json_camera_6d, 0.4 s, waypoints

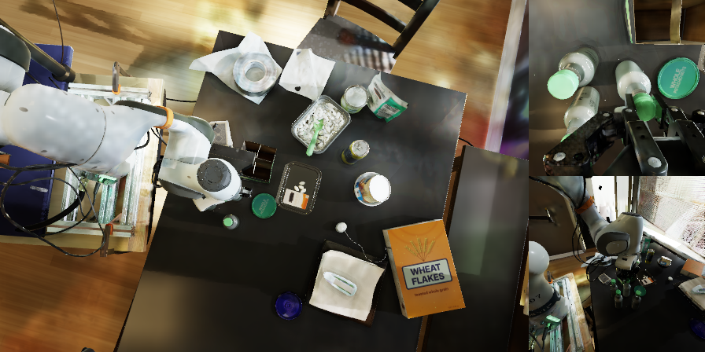R -99 45 1052, 2 13 99, 97 22 -5, 25. Camera 1207, 0 -13 -99
{"arm": {"position": [-0.099, 0.045, 1.052], "rotation": [0.226, -0.966, 0.125, 0.974, 0.222, -0.046], "gripper": 0.025}}

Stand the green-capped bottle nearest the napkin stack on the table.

{"arm": {"position": [-0.100, 0.045, 1.050], "rotation": [0.228, -0.965, 0.129, 0.974, 0.224, -0.044], "gripper": 0.056}}
